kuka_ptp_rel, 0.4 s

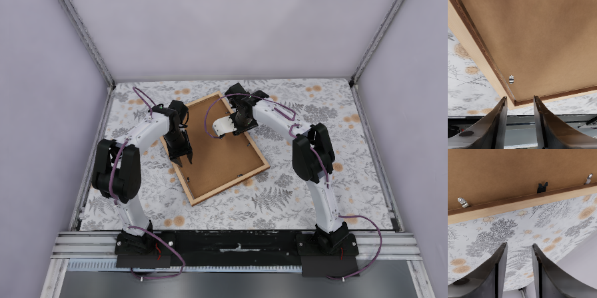R joints 34 129 113 -56 4 -83, 443 -48 89, 27 14 -95, 84 44 30, 28. L joints -17 103 76 -60 6 -34, 283 182 77, 0 -11 -99, 29 -95 11, 29. Camera -158 19 959, 49 2 -87, 1 -100 -2

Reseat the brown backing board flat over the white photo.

R: GRIP(28.0)
L: PTP_REL {A1 -4.62, A2 -0.01, A3 -2.04, A4 -0.34, A5 -2.54, A6 -2.14}
L: GRIP(15.8)
